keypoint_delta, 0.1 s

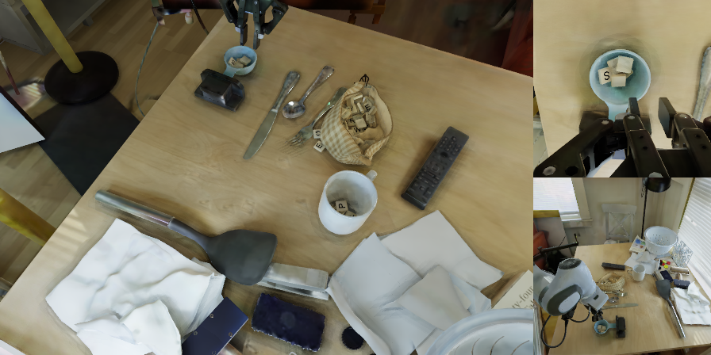R -34 504 586, -9 99 -12, 93 4 -37, 25. Camera 596, 0 88 47, 100 0 0

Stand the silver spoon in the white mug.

R557510512488489462477488460
